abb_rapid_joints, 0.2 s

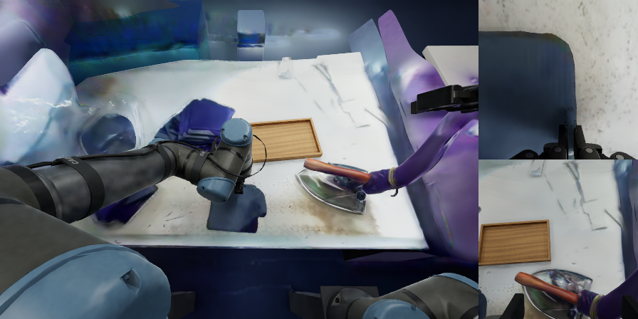R joints -73 -53 -111 -78 84 14, 371 -358 438, 50 2 -87, 2 -100 -1, 88. L joints -111 -106 -123 -41 88 -109, 391 8 20, 0 0 -100, 100 -4 0, 8. Camera 84 -2 771, 47 1 -88, 1 -100 -1
T_ROB_R: MoveAbsJ [-72.6,-53.4,-111.0,-77.7,83.8,14.5], vmax, fine, tool0;
T_ROB_R: g_MoveTo 87.6;
T_ROB_L: MoveAbsJ [-110.6,-106.0,-123.3,-41.1,88.5,-108.8], vmax, fine, tool0;
T_ROB_L: g_MoveTo 8.5;

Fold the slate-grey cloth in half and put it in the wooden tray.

T_ROB_L: MoveAbsJ [-110.7,-105.5,-122.8,-42.0,88.5,-108.8], vmax, fine, tool0;
T_ROB_L: g_MoveTo 0.0;
